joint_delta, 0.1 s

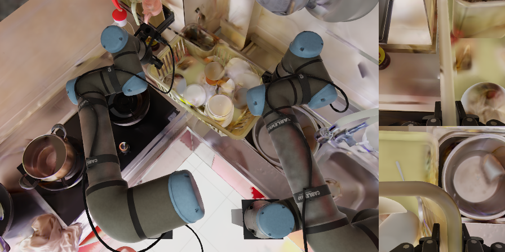R joints -75 -80 -103 -87 92 55, 441 -244 308, 0 0 -100, -64 -77 0, 25. L joints -72 -91 -100 -65 71 56, 593 193 308, 33 -26 -91, -64 -77 -1, 18. Camera 32 32 1218, 30 4 -95, 0 -100 -4

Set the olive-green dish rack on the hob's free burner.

R516508491500501508475 L517514484494500509482
